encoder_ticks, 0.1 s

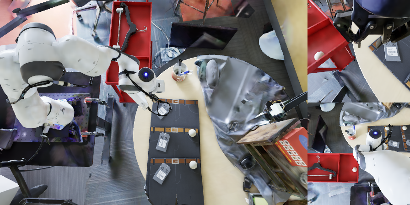R joints 31 27 -17 -129 16 154 -45, 533 111 64, 2 -1 -100, 71 -71 2, 56. Camera 559 -212 1197, 0 24 -97, 100 0 0
2399,2353,1852,582,2229,3801,1533,56

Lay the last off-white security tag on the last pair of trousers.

2447,2285,1893,466,2190,3861,1468,56
